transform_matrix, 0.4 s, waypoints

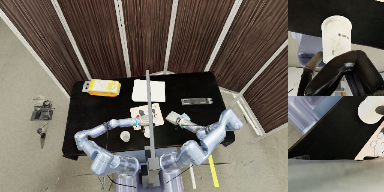R 290 -182 147, -25 24 -94, 69 72 0, 90, tips -22 74 136, -33 149 141, -31 78 86, -48 80 77, -59 83 58. L 269 -16 122, -54 -20 -82, 34 -94 1, 54, tips 9 91 122, 28 139 142, 27 83 82, 38 88 64, 54 84 56. Camera -151 17 1374, 50 -1 -87, -7 -100 -2
right matrix: -0.676 0.692 -0.253 0.290 0.649 0.721 0.241 -0.182 0.349 -0.001 -0.937 0.147; gripper: 0.090; thumb: -0.022 0.074 0.136; index: -0.033 0.149 0.141; middle: -0.031 0.078 0.086; ring: -0.048 0.080 0.077; little: -0.059 0.083 0.058
left matrix: 0.770 0.335 -0.543 0.269 0.270 -0.942 -0.198 -0.016 -0.578 0.006 -0.816 0.122; gripper: 0.054; thumb: 0.009 0.091 0.122; index: 0.028 0.139 0.142; middle: 0.027 0.083 0.082; ring: 0.038 0.088 0.064; little: 0.054 0.084 0.056

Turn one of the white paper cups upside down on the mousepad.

right gripper: 0.087
left matrix: 0.770 0.337 -0.541 0.271 0.270 -0.941 -0.202 -0.016 -0.577 0.009 -0.816 0.107; gripper: 0.050; thumb: 0.009 0.090 0.122
